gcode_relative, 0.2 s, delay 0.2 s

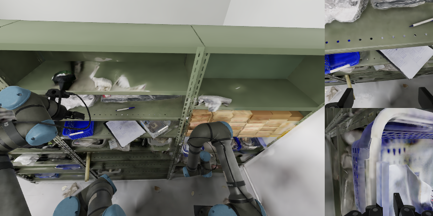R 561 -395 131, 55 5 -83, 83 7 56, 18. L 373 406 811, 49 -1 -87, -1 -100 0, 88. Camera -61 -56 1361, 70 0 -72, 4 -100 3

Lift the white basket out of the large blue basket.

T1 G91 G1 X-1.2 Y0.1 Z-2.2 A0.0 B0.6 C0.0 S0.1
